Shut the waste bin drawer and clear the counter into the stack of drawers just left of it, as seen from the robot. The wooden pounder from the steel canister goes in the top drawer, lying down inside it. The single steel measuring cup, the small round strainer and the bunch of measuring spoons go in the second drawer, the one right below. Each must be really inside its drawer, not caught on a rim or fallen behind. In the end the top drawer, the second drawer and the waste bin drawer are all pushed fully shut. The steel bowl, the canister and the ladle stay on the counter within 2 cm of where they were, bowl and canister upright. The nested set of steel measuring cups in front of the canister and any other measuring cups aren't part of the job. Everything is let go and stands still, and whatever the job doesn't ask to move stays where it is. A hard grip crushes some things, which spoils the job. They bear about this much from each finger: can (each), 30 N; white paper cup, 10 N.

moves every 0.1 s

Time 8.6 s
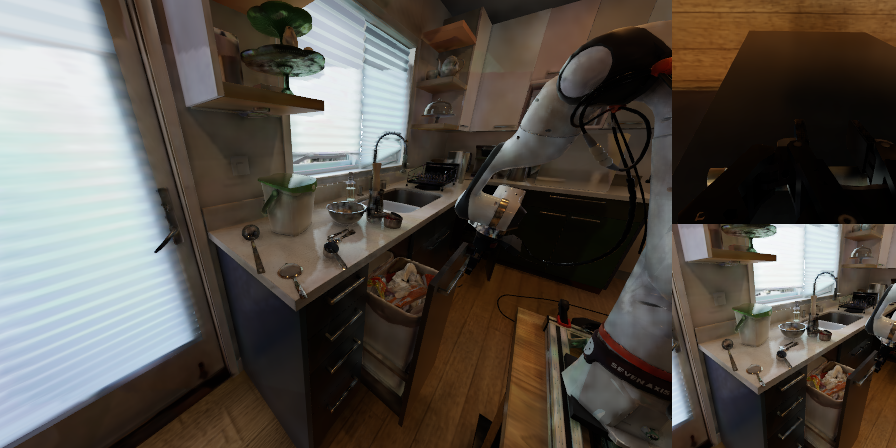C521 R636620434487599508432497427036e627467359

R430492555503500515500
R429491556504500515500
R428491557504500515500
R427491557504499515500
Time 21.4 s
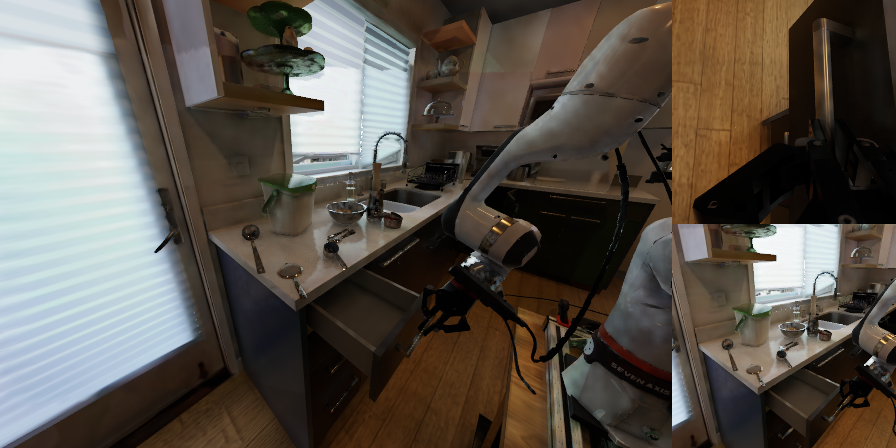C521 R557612354436575482434458562018e627458329

R505488500492498498518
R508473506487498496509
R512455519482499496500
R515441528481500496500
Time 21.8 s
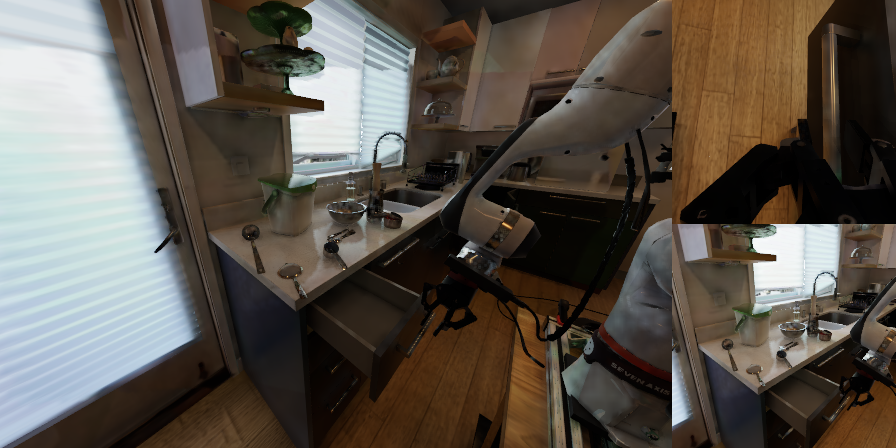C521 R561608355444577469427473563032e631458327

R515438548487502499500
R513439564493503501500
R510443577498503503500
R509447583500502504500
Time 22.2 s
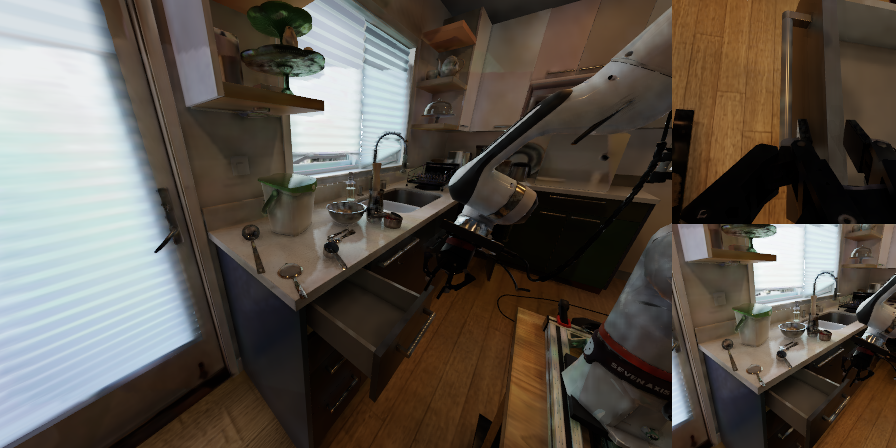C521 R567593372447577465428479566032e640457321

R510450587501503505500
R512452589501505506500
R515453590500507508500
R518455590500509510500
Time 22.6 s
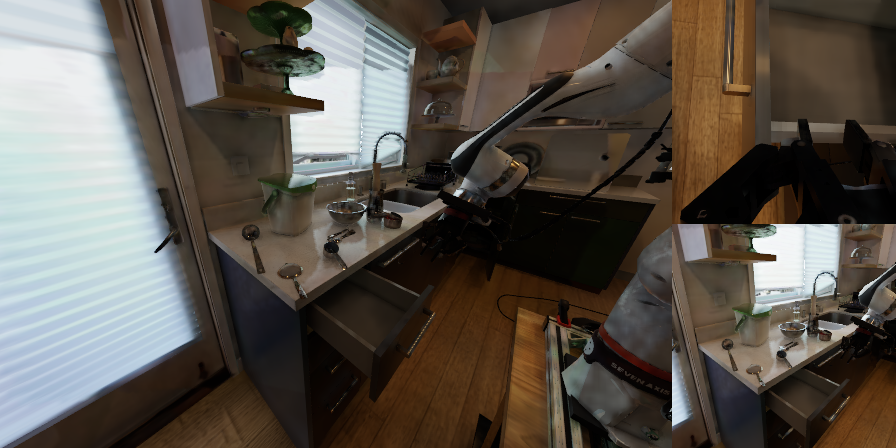C521 R571580393443577471432475569032e641457323

R522456590499512512500
R526456590499515514500
R529456590500518517500
R529454591500521520500
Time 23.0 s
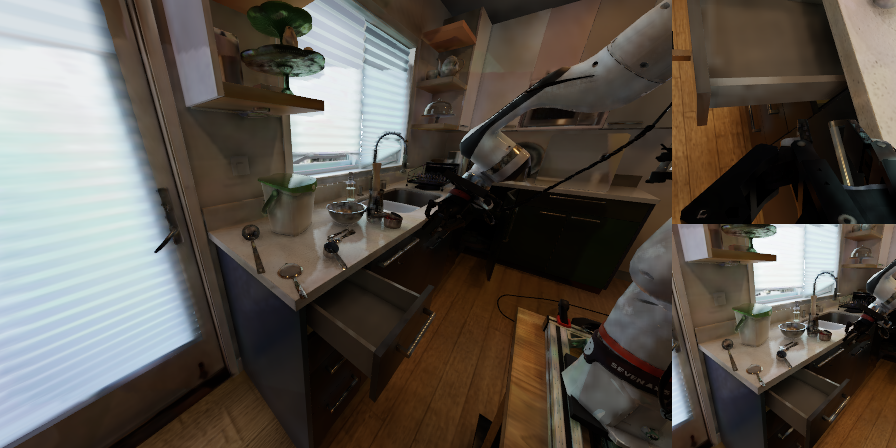C521 R580567421431570484449468580032e642457330

R527454590500522521500
R525454590501522522500
R520456589499522522500
R516458588497522522500
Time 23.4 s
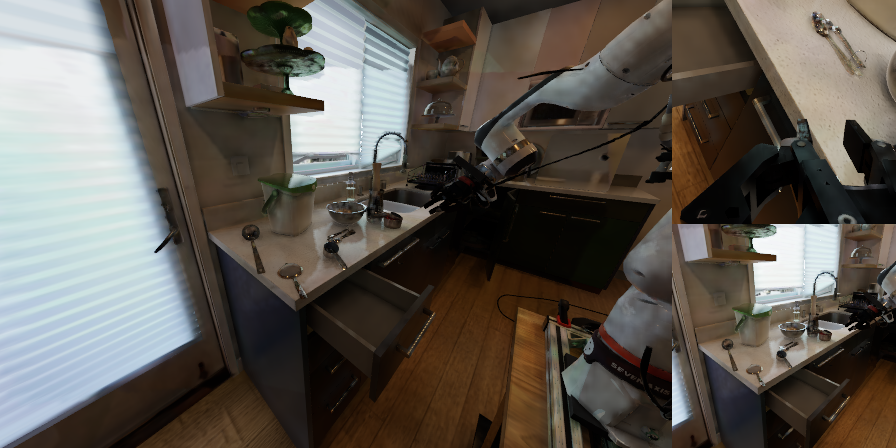C521 R587555443417556503477462590032e642458337

R509462586493522521500
R504465586491523521500
R496468584487523521500
R491470583485523522500
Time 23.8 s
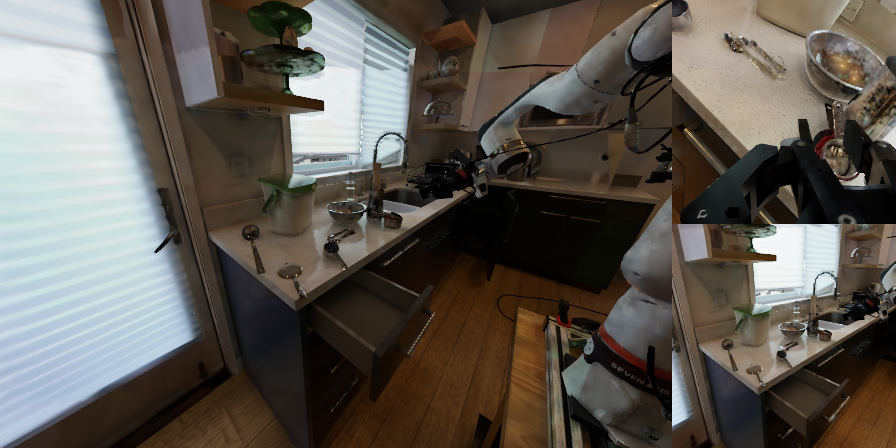C521 R587547462412544518504469595032e640460345

R484473581482523522500
R477475580479523522500
R471479576478522522500
R468482574477522521500
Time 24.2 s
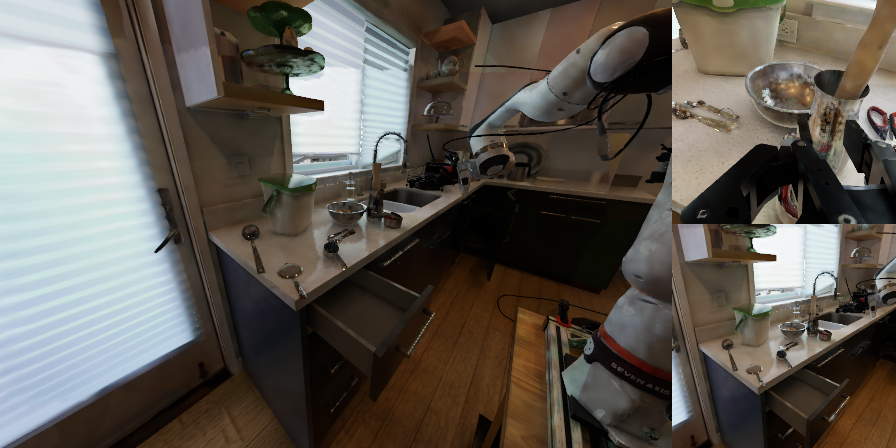C521 R579540482410529532533500594032e635465356

R474486564481518517500
R480489555485515513500
R492491541492510508500
R500491531498507505500
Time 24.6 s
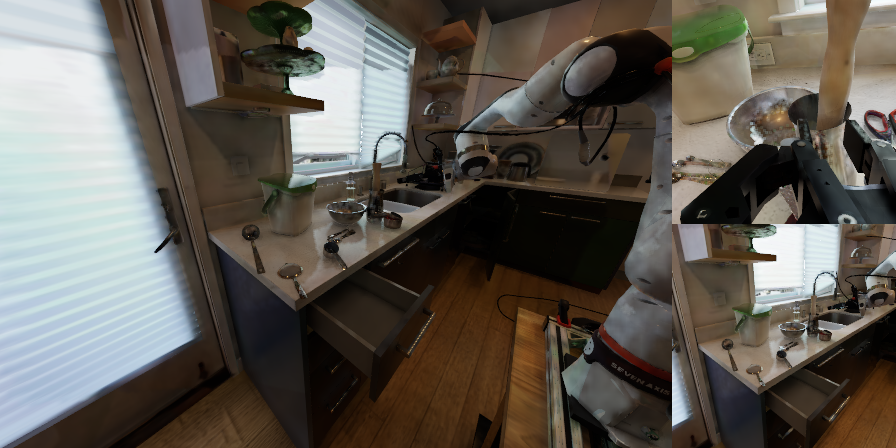C521 R571539493411525538543521588032e632468362

R505492524501505503500
R507492520503504502500
R506493518503504502500
R506493517504503502500
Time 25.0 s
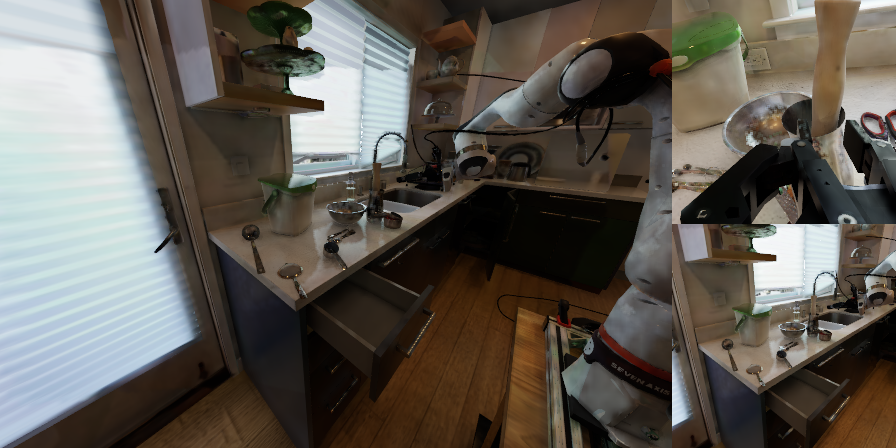C521 R571538495411524540545522587032e631469363

R506495515503502501500
R505498510503501500500
R503499506
hold
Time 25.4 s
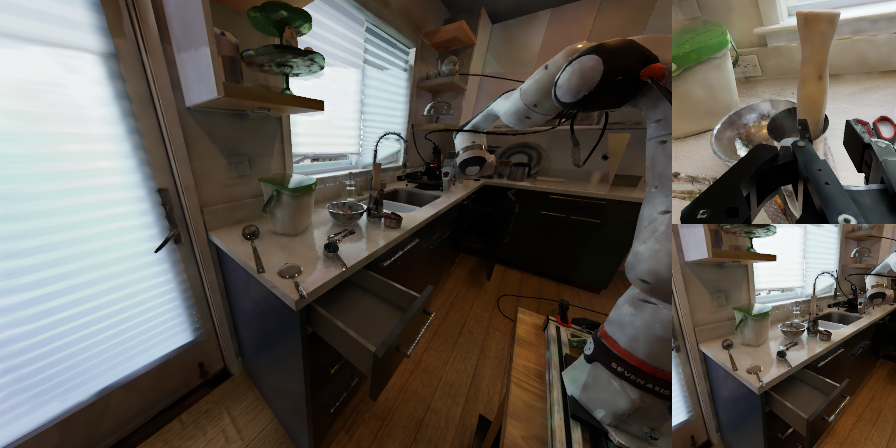C521 R573537498412523542546521586032e631470364

hold
R499499497
R499499497
R499499497
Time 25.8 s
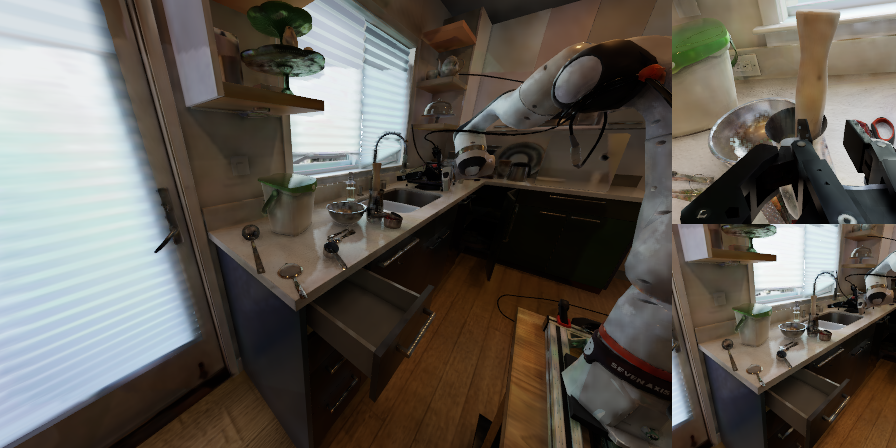C521 R573537499412522542546520586032e631470364

R499499497
R500499497
R500499497
R500499498
R500499498
R500499498
R500499498
R500500498
R500500498
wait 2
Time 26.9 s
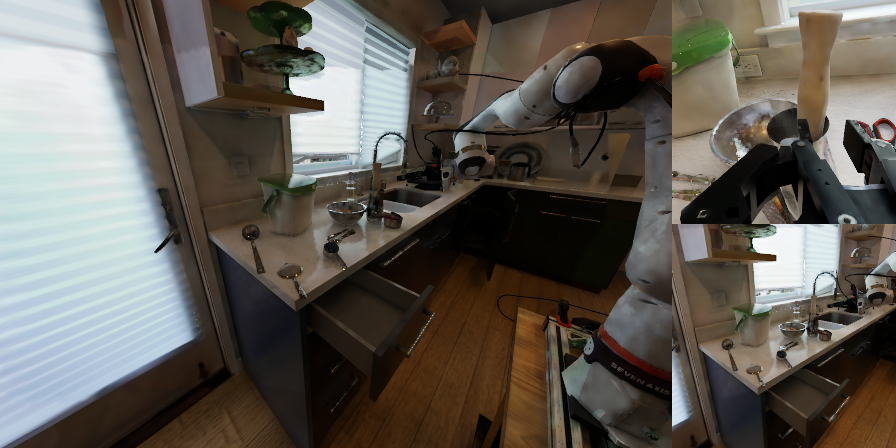C521 R572537498412522541546520587032e631470364

R488503505500500500540
R475507512499500500540
R460512520499500500540
R449516530499501500540
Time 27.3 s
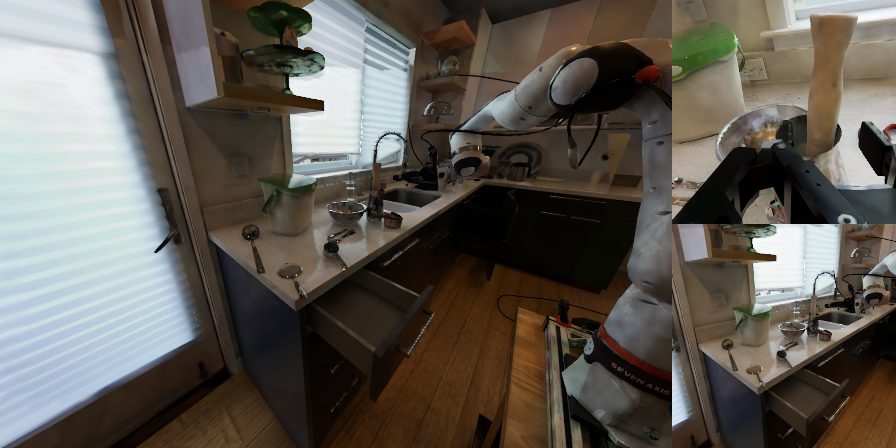C521 R566537499411521540544521587058e629471366

R447519536499502499534
R449520538499502498525
R456518537499502498516
R462515535499503499506
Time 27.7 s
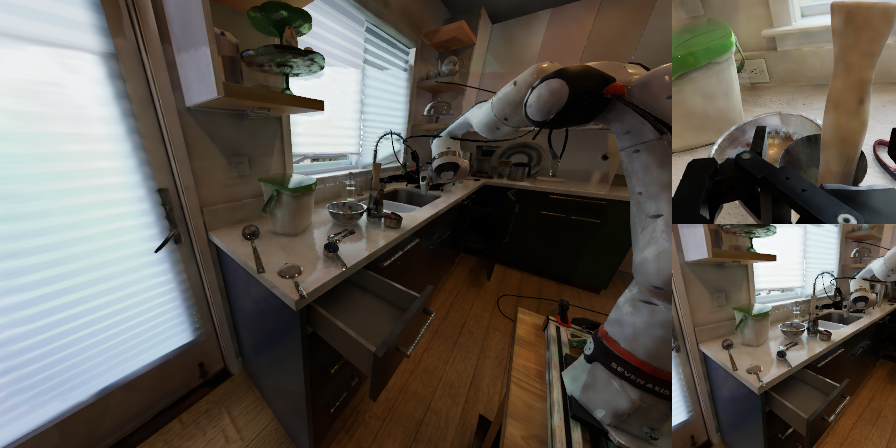C521 R551542504410521539543520588088e623477372

R476510529498503499500
R486507523498503500500
R495504519498503500500
R499502516498503500500
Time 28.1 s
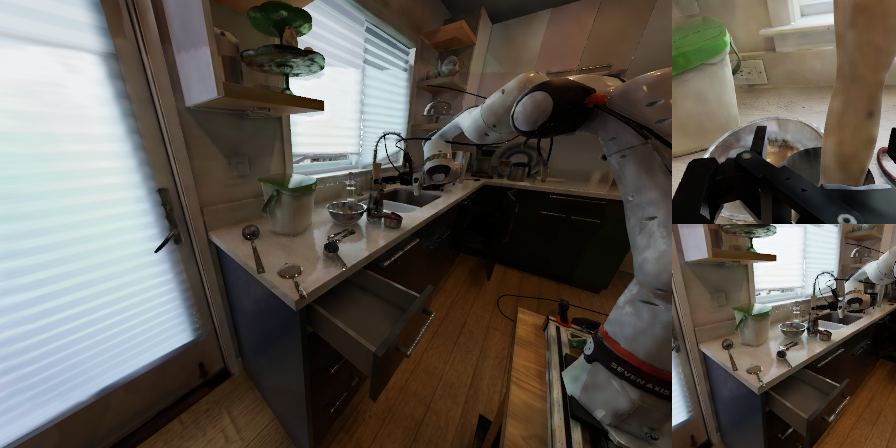C521 R547544507410521539543520588088e620481375

R500502514498503500500
R500502513498503499500
R500502511498503500500
R499503507
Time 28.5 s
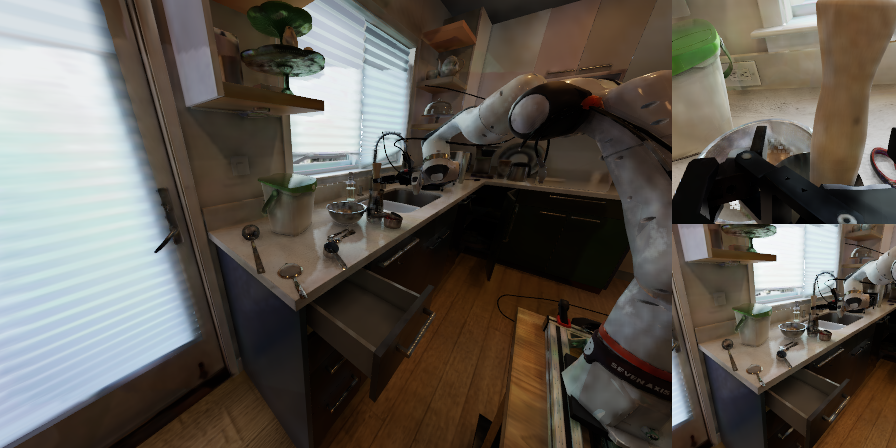C521 R547544510412522541546521587088e620482376

R499502504
hold
hold
hold
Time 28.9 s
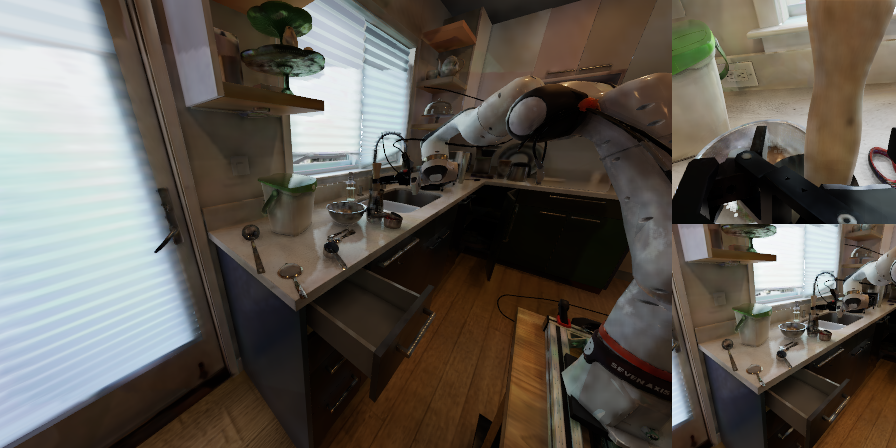C521 R546544511412521542546522586088e620483377

R500499498
R500500498
R500500498
R500500498
R501500498
R501500498
R501500498
R501500498
R501500498
R501500498
R501500498
R501500498
R501500498
R501500498500500499460
R501500498500500499460
R500499498500499499460
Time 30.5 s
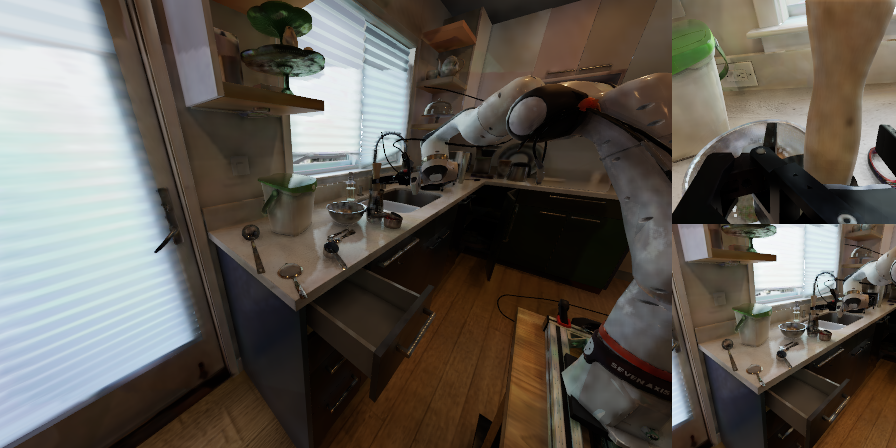C521 R547544511412522542546521586070e620483377

R500499498500499499460
R500499498500500500460
R500499499500500500460
R500500499500500500460
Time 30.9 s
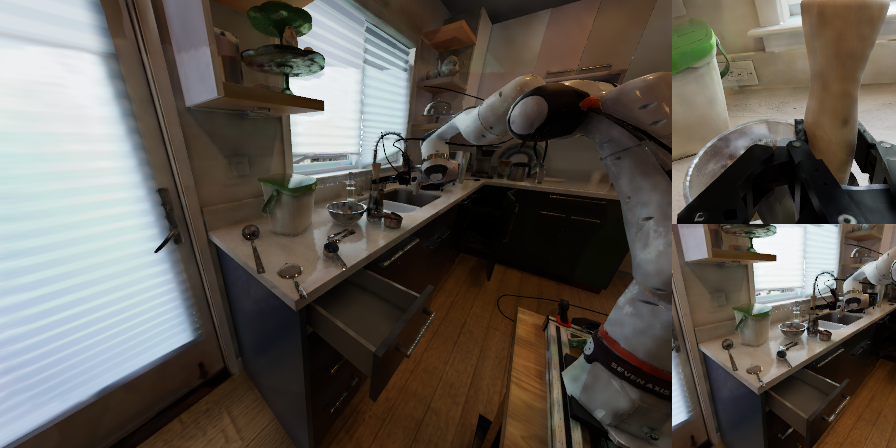C521 R547544511412522542546521586036e620482377

R500500499500500500463
R499486501500500500463
R499473503500500500463
R499455506
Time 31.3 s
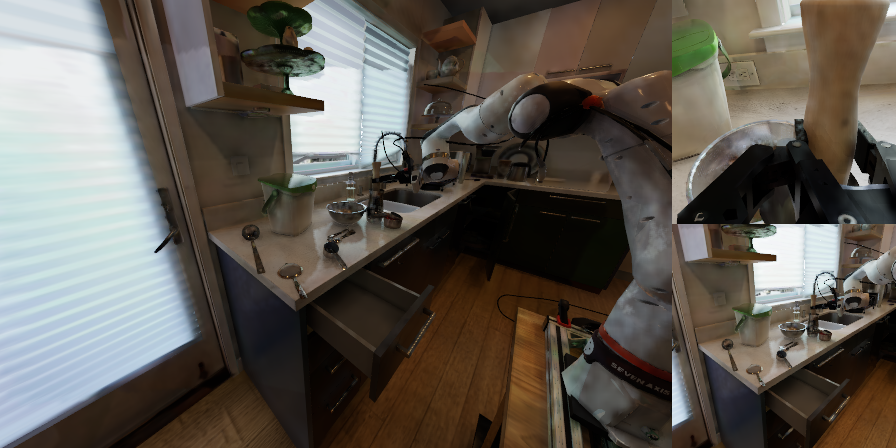C521 R547541511412523541546521587036e620481376

R499441509
R499426512
R498418514
R497416515
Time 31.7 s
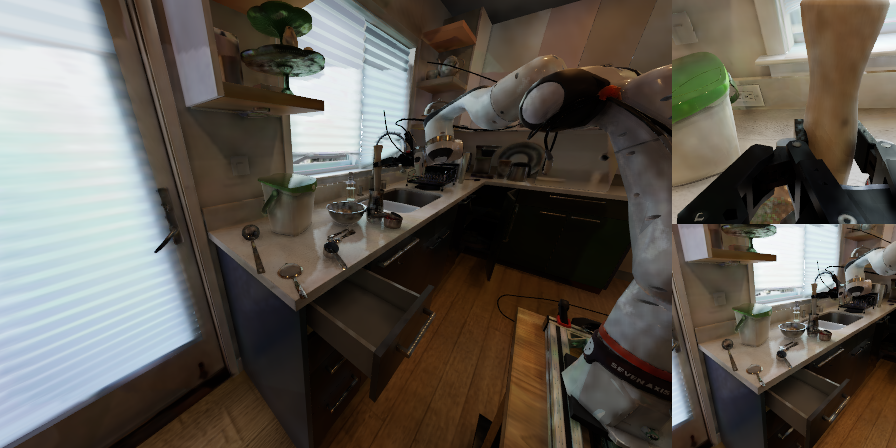C521 R547521512412522541545521587036e622478372

R496416516
R495431515
R494444514
R494468512
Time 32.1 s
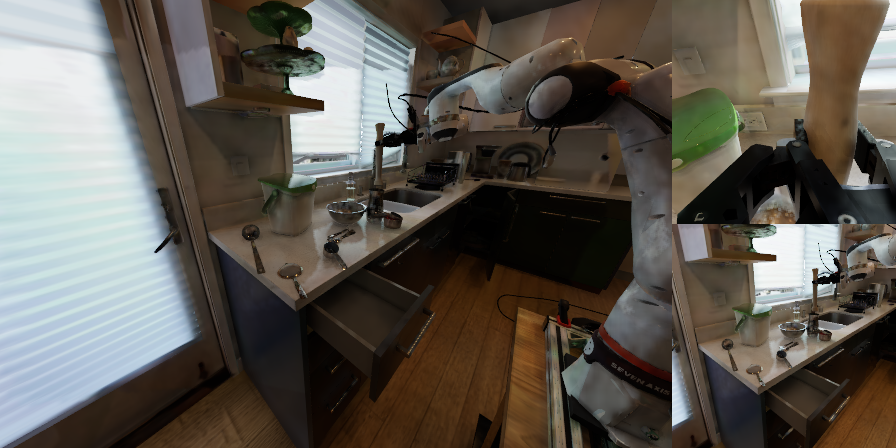C521 R548500514412522542546521586036e623476370

R493485510
R493496509
R493499509
R494500509
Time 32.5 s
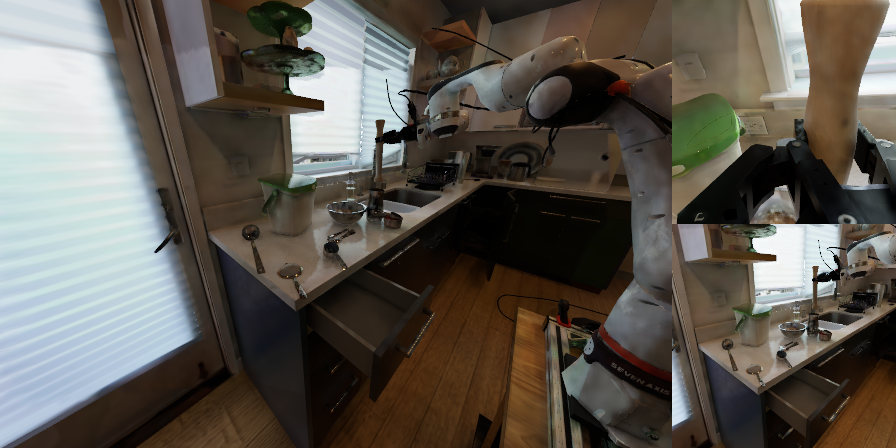C521 R548498514412522542546521586036e623476371

R494499509
R494499508
R495498506
R497497504
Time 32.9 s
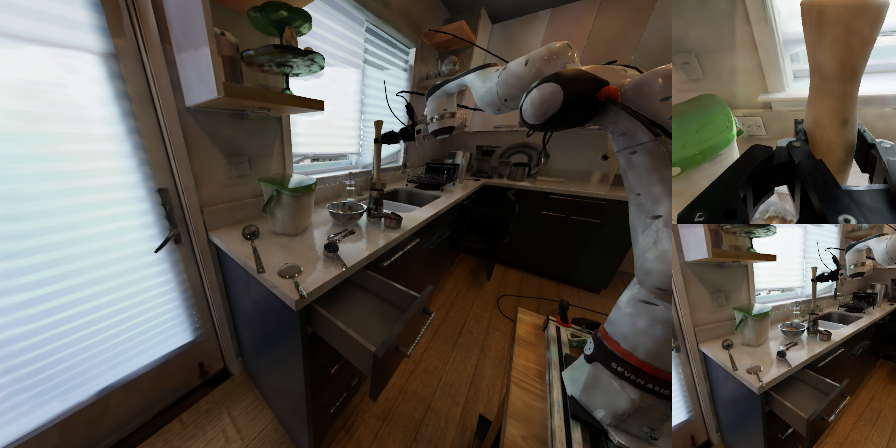C521 R546498516412523542546521586036e622478372

R499497501
R501497500
R501498498
R501499498
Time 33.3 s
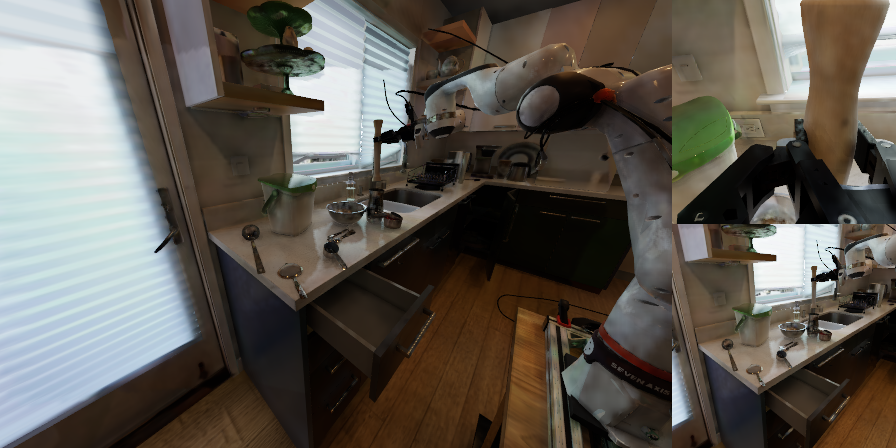C521 R546497517412522542546520586036e621479373

R501500497
R500501497
R500501497
R500501497
R501501497
R501501498
R501501498
R501501498
R502501498
R502500498
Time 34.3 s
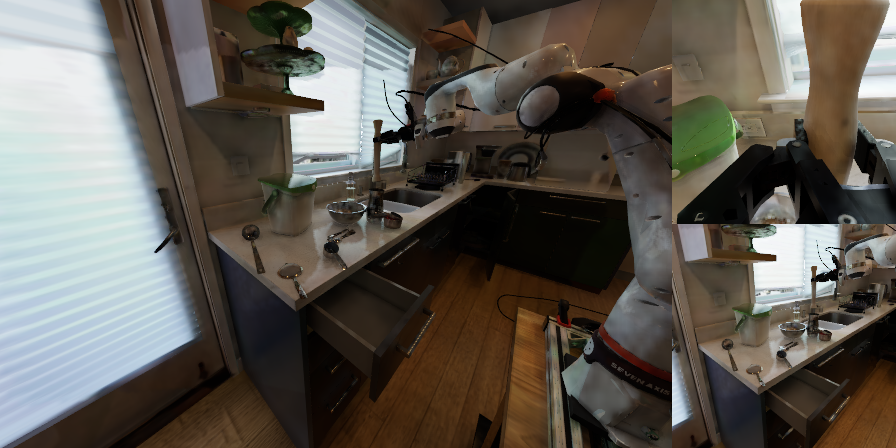C521 R546497517412522542546521586036e621479373

R501500498
R501499498
R501498498
R501498499
R501498499
hold
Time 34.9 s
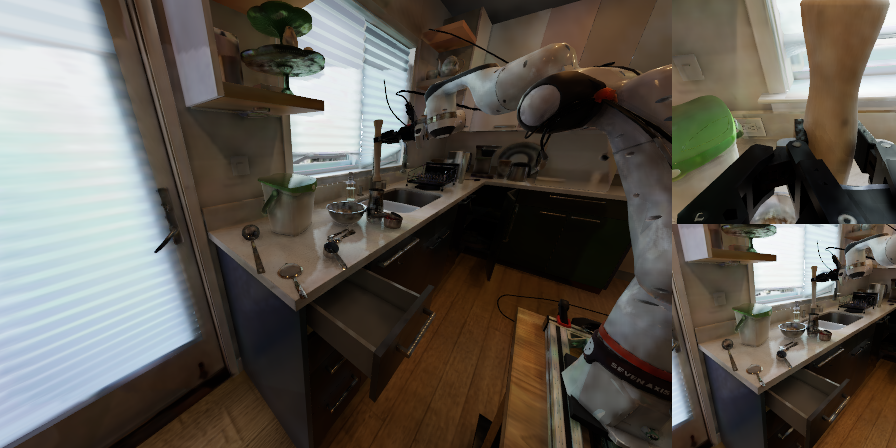C521 R546497517412522542546521586036e622478373

hold
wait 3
R496502489504496497490
R493504479508492494490
R489507462515485489490
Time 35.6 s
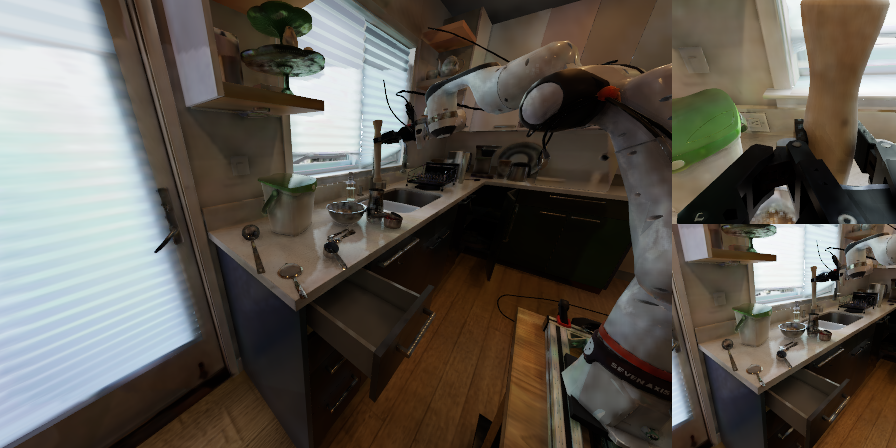C521 R545498514411524538542516589036e622477372

R485508449521480486490
R483509439524477483490
R482510433526476482490
R482511431527475481490
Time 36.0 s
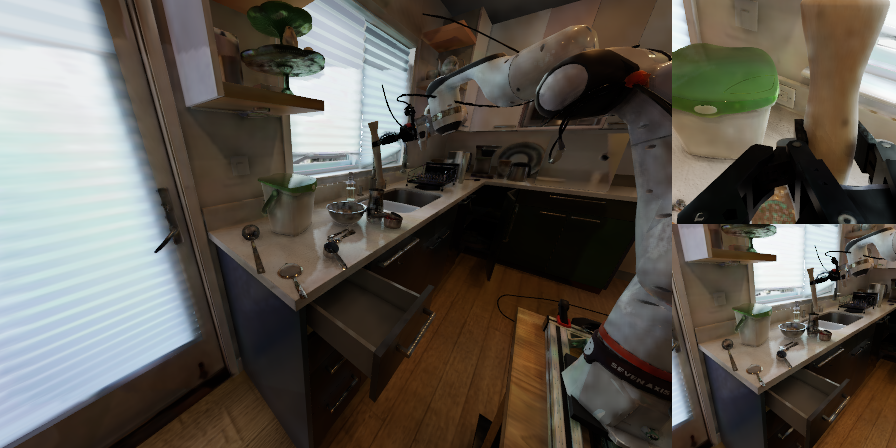C521 R541501500408531524524494597036e624473367

R482511430528475481490
R483512430528474481490
R483512431528474482490
R484511432528474482490
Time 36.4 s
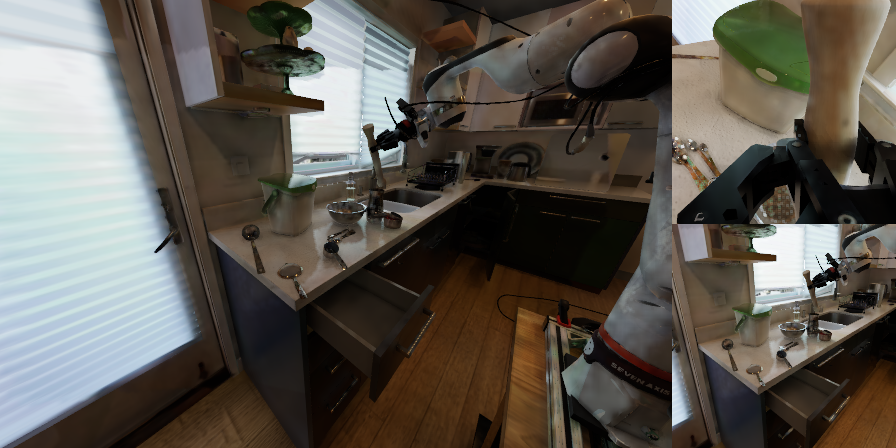C521 R535504479411545509493466594036e625467358

R484511434529474482490
R485510434529474482490
R485510435529474482490
R486511437528475483490
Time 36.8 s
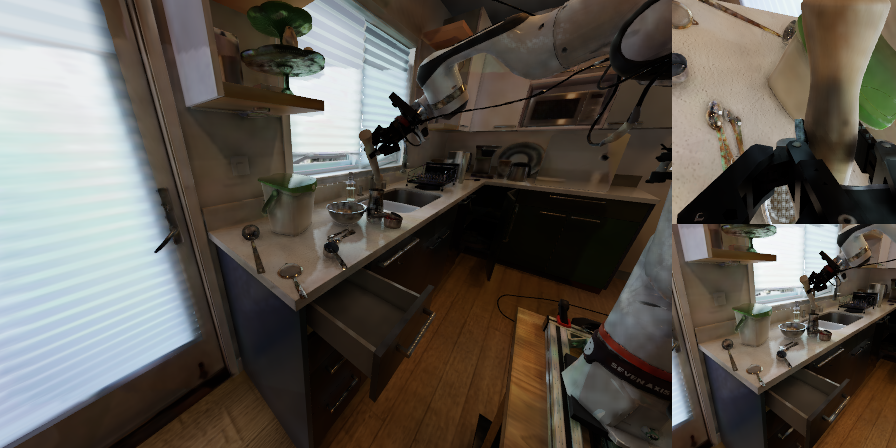C521 R529509456422563498455447572036e628462347

R488512440528475484490
R491516441526475485490
R494518442525475485490
R498522442522475486490
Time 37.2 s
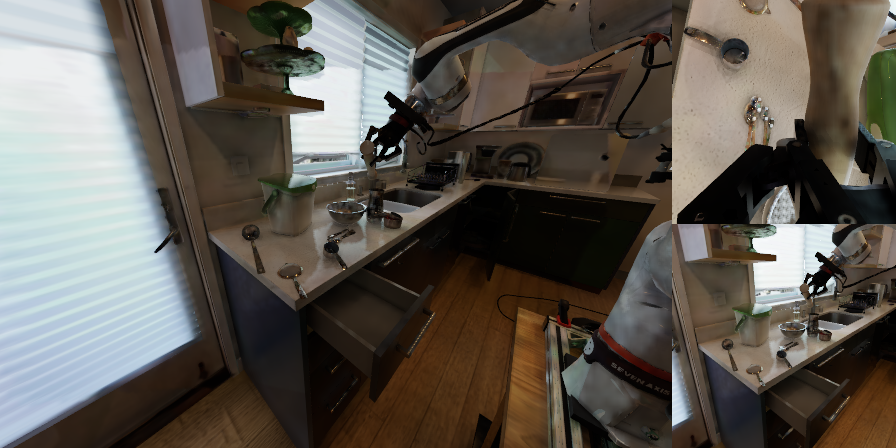C521 R527515435436577493429445544036e631459337

R501524442520474486490
R505528442517474487490
R508531441515474487490
R513535439512473487490
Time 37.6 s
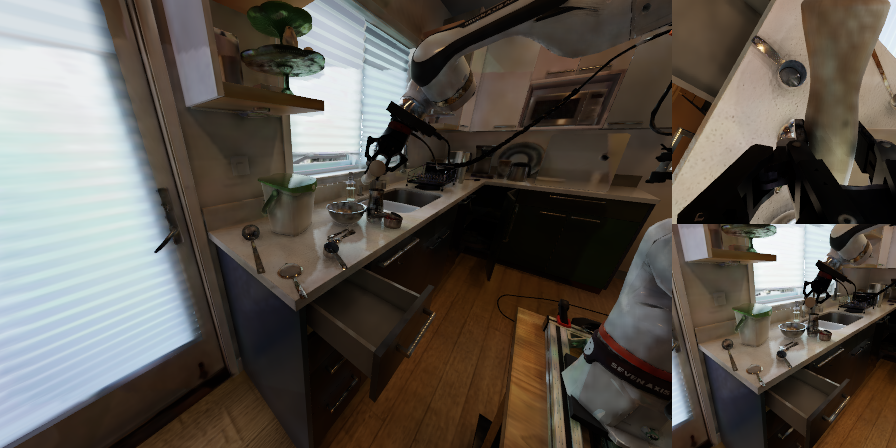C521 R528525416453587489412454515036e635457329

R517538437509473487490
R522540436506473487490
R525542435504473487490
R526543435503473487490
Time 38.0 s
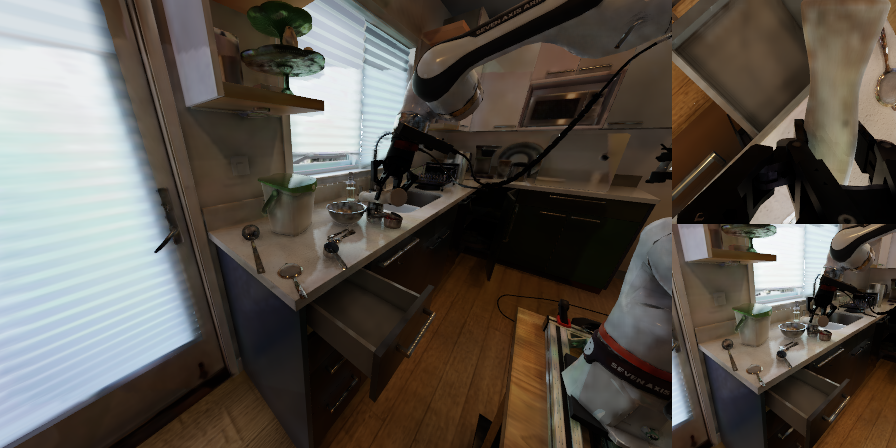C521 R534537397469594483406468492036e639457324

R526544435502473487490
R525544435502473487490
R524544435502473487490
R523543435501473487490
